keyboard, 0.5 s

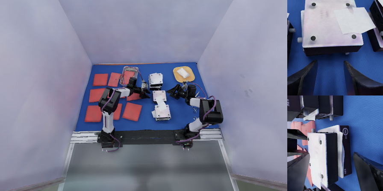R 229 877 498, -65 41 64, 54 84 0, 70. L 47 887 485, 96 28 -7, -5 -7 -100, 43. Camera 955, 0 88 47, 100 0 0

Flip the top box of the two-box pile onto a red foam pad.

R> a8 f7 s3 q1 L> x1
